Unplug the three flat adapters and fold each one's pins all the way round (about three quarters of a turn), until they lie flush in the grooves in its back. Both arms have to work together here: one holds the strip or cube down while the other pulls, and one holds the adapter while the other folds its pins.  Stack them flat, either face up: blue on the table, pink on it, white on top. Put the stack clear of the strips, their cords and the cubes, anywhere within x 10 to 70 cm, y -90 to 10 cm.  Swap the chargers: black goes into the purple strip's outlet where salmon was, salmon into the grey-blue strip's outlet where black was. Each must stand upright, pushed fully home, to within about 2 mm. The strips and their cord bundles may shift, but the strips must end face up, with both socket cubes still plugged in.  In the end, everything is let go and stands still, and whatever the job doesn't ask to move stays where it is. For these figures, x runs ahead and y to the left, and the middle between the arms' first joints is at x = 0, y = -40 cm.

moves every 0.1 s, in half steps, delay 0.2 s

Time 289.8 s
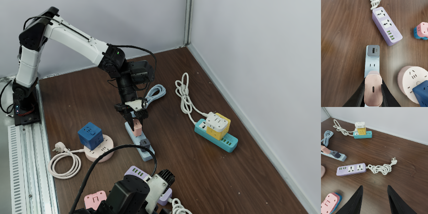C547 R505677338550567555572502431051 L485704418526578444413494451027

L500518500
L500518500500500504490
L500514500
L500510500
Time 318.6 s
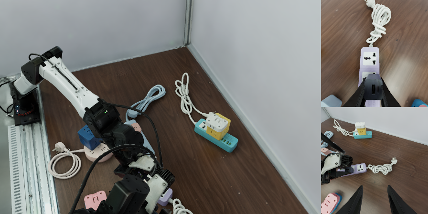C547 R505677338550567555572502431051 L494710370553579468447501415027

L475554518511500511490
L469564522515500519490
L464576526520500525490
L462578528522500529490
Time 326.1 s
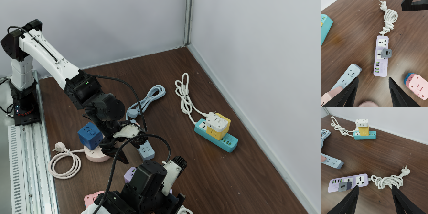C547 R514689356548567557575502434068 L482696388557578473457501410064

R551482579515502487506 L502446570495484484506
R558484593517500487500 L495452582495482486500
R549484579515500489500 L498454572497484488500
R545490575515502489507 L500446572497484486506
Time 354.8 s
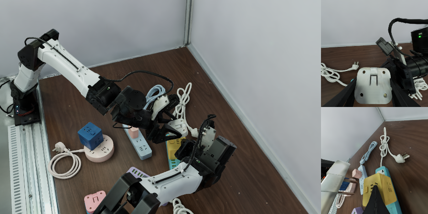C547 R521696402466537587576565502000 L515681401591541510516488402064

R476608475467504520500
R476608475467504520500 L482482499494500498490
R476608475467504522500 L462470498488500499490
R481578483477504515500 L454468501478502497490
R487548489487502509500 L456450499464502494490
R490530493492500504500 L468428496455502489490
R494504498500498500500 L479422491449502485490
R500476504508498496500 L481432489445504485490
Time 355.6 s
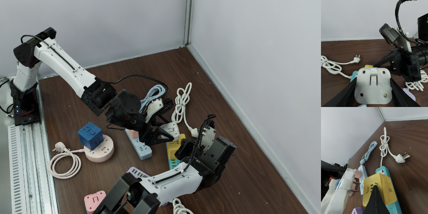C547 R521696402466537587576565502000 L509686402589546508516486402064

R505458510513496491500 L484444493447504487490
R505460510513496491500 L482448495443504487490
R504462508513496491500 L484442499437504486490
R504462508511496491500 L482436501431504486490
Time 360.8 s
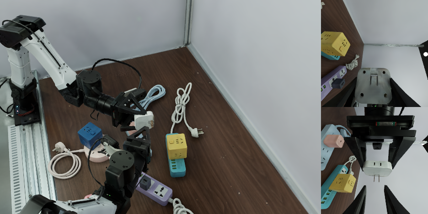C547 R490677391528507596504400507038 L490676401591506459506400500064

R516488503504508498500
R516486503504508498500
R516488503504508498500
R514488501504508498500
R510494499502506498500
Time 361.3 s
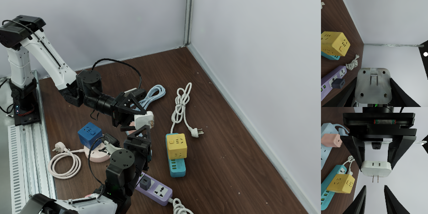C547 R490676391529507595503400506038 L490676401591506459506400500064

R506496500
R502496500
R500496500
R498496500
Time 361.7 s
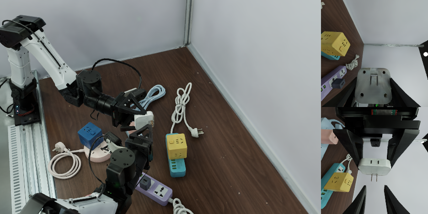C547 R492675391532506594503400506038 L490676401591506459506400500064

R498496500
hold
hold
hold
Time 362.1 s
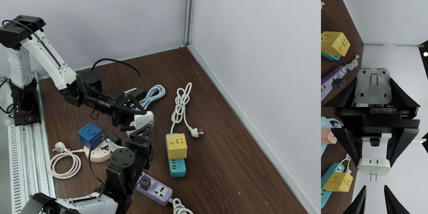C547 R492675391533505594503400505038 L490676401591506459506400500064

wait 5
R503500514
R508502528
R510504537500500500494
R511512541500500500494
R506514526498500502495
R505510514
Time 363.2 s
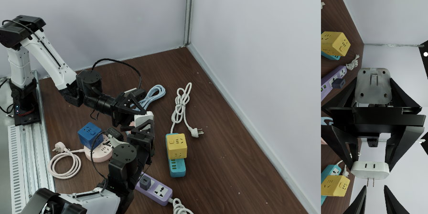C547 R493674395532504595502400504035 L490676401591506459506400500064

R502504502
hold
R502502500498502500468
R502502500498502500468
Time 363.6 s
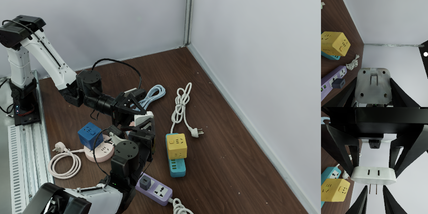C547 R494675398531504595502400504033 L490676401591506459506400500064

R504500500500502500482
R502498500500502500487
R502498500500502500487
R502498500500500500487
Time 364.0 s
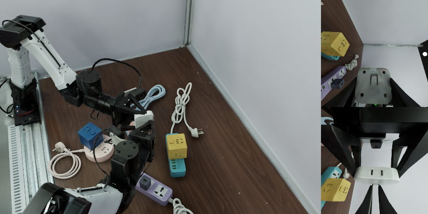C547 R494676398531505595502400505014 L490676401591505459505400500064

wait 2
R486498493500484500490 L482502493502516502490
R467498486500468500490 L461502488502532502490
R449498479500454500490 L441502482502548502490
R430500474500442500490 L426504472502558500490
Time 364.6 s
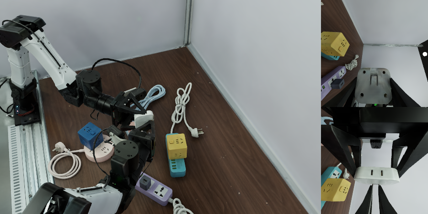C547 R493676398530505595502400505014 L490676401591505458505400500064

R422500465500440500490 L420504465502564500490
R415500459500438500490 L413504459502568500490
R409498457500436500490 L407502456502570498490
R405498456500434500490 L403502456502572498490
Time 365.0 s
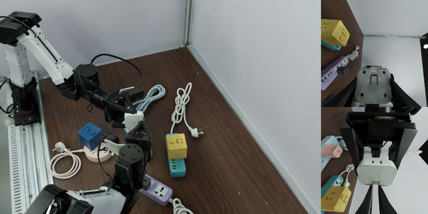C547 R486676396508505600502400505014 L482676401580505441507400500064

R399500456500434502490 L399502454502572498490
R397500454500434502490 L395502454502574498490
R397498452500434502490 L393502454502574498490
R393498450498432504490 L391502455502574498490
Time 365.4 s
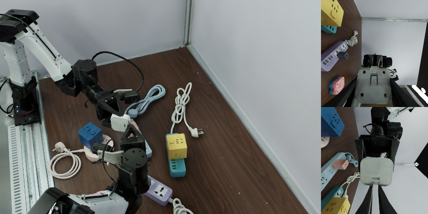C547 R476676392483504598500400504014 L473675398563505422507400499064

R387500451498430504490 L387504453500578500490
R385502451496428504490 L383506453500578500490
R387502455496430504490 L387504455500576500490
R389502459496432504490 L391504459500574500490
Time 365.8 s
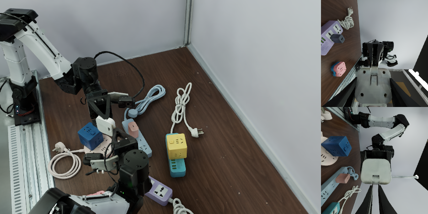C547 R465675387458503590499400503014 L463675394540504408505400498064

R398502462494434504490 L399504460500572500490
R404502466494434504490 L410504463500568500490
R414502469494436504490 L420504467502566502490
R420504471494438504490 L428506468502564502490
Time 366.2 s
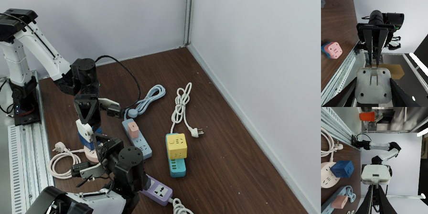C547 R451674381432503573498400502014 L449674389509503400504400497064

R443506479494456504490 L450506475502548502490
R467506486492474502490 L471508484502530504490
R487506491492490502490 L489508489500514504490
R496506496492496502490 L500506492500508504490
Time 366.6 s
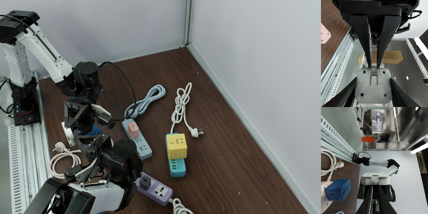C547 R441674377414502551498400500013 L440674385482503402503400496064

R498506496492498504520 L500506494500506504490
R498504496492500504520 L502506494502506504490
R498504496492500504518 L502504494502504504490
R498506496492500504500 L502500498
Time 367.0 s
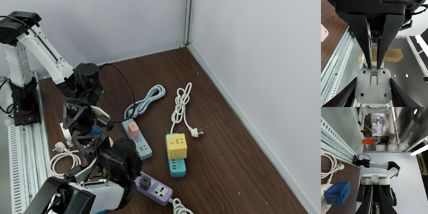C547 R440674376413502549497400500023 L439675384479503402503400497064

R498508498492500502500
R498508498494500502500
R498508498
R513504489498516500508 L510498503500492498490
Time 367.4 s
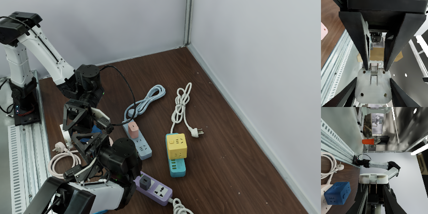C547 R440674376413502549498400502032 L439675384477503403504400496064

R529502480500530500508 L518498507500484498490
R527502480500528500506 L518498505500486498490
R533498478502536498500 L527498508500478498490
R537500482502540498500 L529498512500476498490
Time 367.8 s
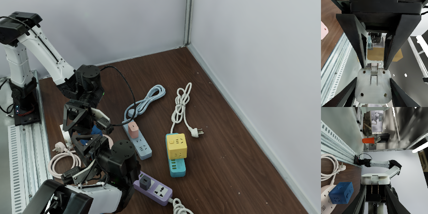C547 R440675375415503553500400505039 L439675384478503403505400495064

R531506482500538500500 L527498514500476498490
R531502488502538498500 L527496516498474498490
R530502496502538498500 L525496517498474498490
R530504496502538498500 L523494517498474498490
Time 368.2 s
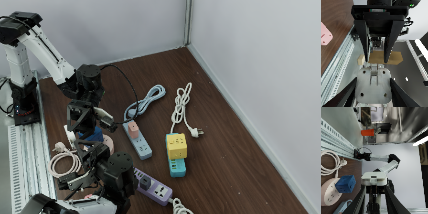C547 R442674372425503566501400505040 L443676384484504401505400495064

R530504498502538498500 L525490517498474498490
R530504502502538498500 L525488519498474496490
R530504506502538498500 L523486519498474496490
R528504504502534496500 L519486519498478496490
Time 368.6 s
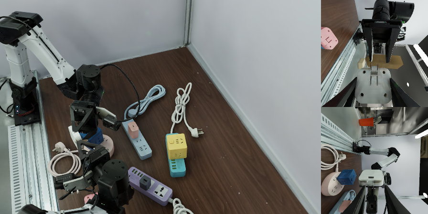C547 R445674372436503577501400505040 L445677385493505400506400495064

R522502503476524534488 L513486517498482496490
R514504501452514573488 L509486515498486496490
R506506500432506608491 L505488514498490496490
R502508496422504629500 L503488514498492496490
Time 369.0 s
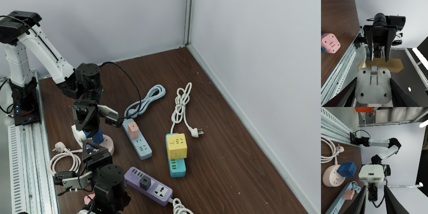C547 R448673373448503585507401508033 L448677385499505400506400495064

R500508496416502639500 L501490512498492498490
R500508494415500643500 L501490512498492498490
R498506494413500648500 L501490510498492498490
R498506494413500648500 L502490506498496496490
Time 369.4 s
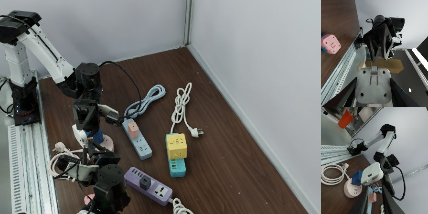C547 R449671374449503586557427537028 L448677386501505400506400495064

R498506494435500610500 L502494504
R498506494458500571500
R498506494478500537500
R498506494489500519500
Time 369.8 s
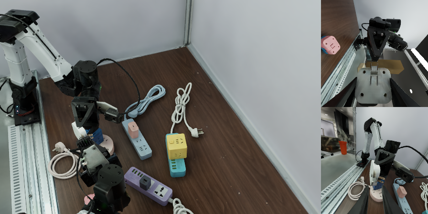C547 R450669375448502585584488552028 L448675387503504400504400496064

R498506494494500508500
R498506494
R498504496
hold
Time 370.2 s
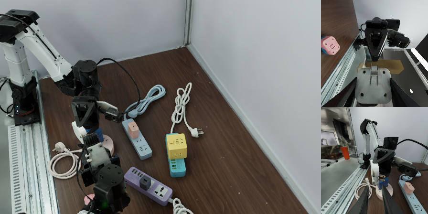C547 R450669375447502585585502553028 L448675387503504400504400497064

R500496498
R500496498
R500496498
R500494500
R500494500
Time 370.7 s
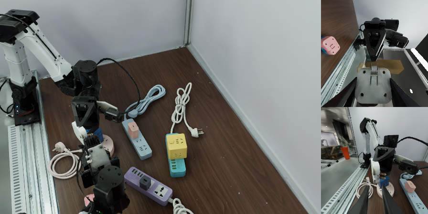C547 R450670374447503585585504553028 L448675387503504400504400497064

R500494500
R500494500
R500494500
R500496500
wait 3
